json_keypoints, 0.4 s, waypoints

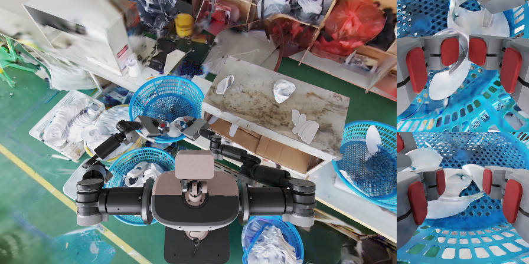R 619 111 -295, 60 52 -61, 69 -72 6, 63. L 588 212 -309, 42 -43 -80, -82 -56 -13, 9. Camera -165 -9 1028, 47 0 -88, 0 -100 0
{"right": {"points": [547.7, 48.9, -221.8, 590.8, 141.1, -297.6, 647.6, 81.3, -292.9]}, "left": {"points": [537.2, 264.3, -213.5, 576.2, 204.1, -310.8, 600.0, 220.5, -307.0]}}

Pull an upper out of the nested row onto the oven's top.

{"right": {"points": [546.7, 51.1, -220.6, 589.9, 143.0, -296.6, 646.8, 83.8, -291.3]}, "left": {"points": [537.9, 266.9, -213.0, 577.3, 206.3, -309.9, 600.8, 222.4, -306.2]}}
